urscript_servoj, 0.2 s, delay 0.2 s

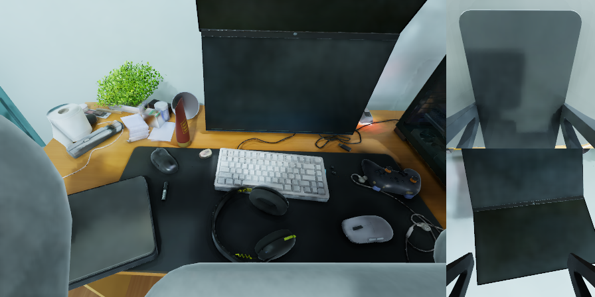R joints 29 51 125 -140 41 -78 -90, 243 -249 421, 92 14 -36, -10 99 13, 89. L joints -65 92 -84 -96 -69 -51 -15, 279 453 76, 1 0 -100, -34 94 0, 74. Torso joints 560. Base. Camera 64 59 533, 72 0 -70, 0 -100 0
servoj([0.5092, 0.8851, 2.1903, -2.4519, 0.7121, -1.3684, -1.5775]) # right
rq_move(2) # right
servoj([-1.1341, 1.6143, -1.4625, -1.6800, -1.2078, -0.8979, -0.2575]) # left
rq_move(47) # left
set_torso([0.560])
set_base([0.000, 0.000, 0.0000])

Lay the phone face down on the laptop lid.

servoj([-1.1122, 1.6261, -1.4599, -1.6460, -1.2536, -0.8930, -0.1937]) # left
rq_move(163) # left
set_base([0.000, 0.000, 0.0001])
